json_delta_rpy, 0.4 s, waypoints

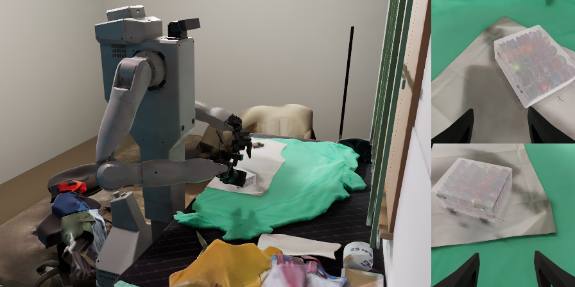R 407 -61 97, 9 81 -58, 99 -13 -3, 52. L 353 218 99, 46 -67 -58, -82 -57 2, 52. Camera 885 -1651 879, -33 88 -34, 94 35 0

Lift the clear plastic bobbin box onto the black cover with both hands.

{"right": {"position": {"x": 6.6, "y": 20.1, "z": -6.0}, "rotation": {"roll": -2.7, "pitch": -0.2, "yaw": 11.9}, "grip": 0.52}, "left": {"position": {"x": -13.3, "y": -4.3, "z": -8.4}, "rotation": {"roll": 2.2, "pitch": 1.0, "yaw": -8.8}, "grip": 0.51}}
